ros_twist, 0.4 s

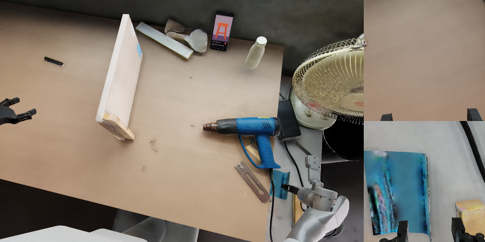R 321 -550 80, 20 -1 -98, -3 -100 0, 44. L 364 446 364, 76 -27 -59, -34 -94 -1, 72. Camera 205 -160 1057, 30 10 -95, 21 -98 -4

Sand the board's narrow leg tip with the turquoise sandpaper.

right_twist: {linear: {x: -0.005, y: -0.001, z: -0.046}, angular: {x: 0.01, y: 0.09, z: -0.03}}
right_gripper: {position: 0.024}
left_twist: {linear: {x: 0.000, y: 0.000, z: 0.000}, angular: {x: 0.00, y: 0.00, z: 0.00}}
left_gripper: {position: 0.072}
